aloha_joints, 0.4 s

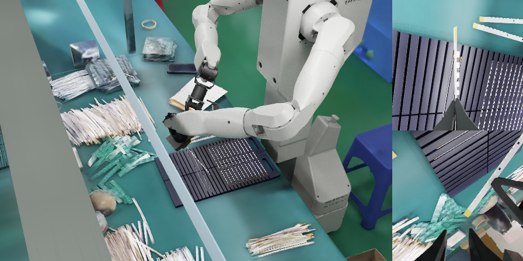R joints -35 -47 69 121 64 -11 58, 484 -28 165, 58 32 -75, 26 80 54, 22. L joints 75 37 -103 -84 40 46 59, 539 70 119, -32 -29 -90, -92 -13 37, 1. Camera 1083 1425 1556, -29 -67 -68, -92 40 0
[1.310, 0.652, -1.791, -1.460, 0.703, 0.803, 1.022, 0.01, -0.617, -0.812, 1.206, 2.109, 1.126, -0.183, 1.007, 0.25]

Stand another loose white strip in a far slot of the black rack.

[1.275, 0.609, -1.818, -1.414, 0.462, 0.769, 1.142, 0.00, -0.640, -0.847, 1.248, 2.125, 1.067, -0.028, 1.071, 0.25]
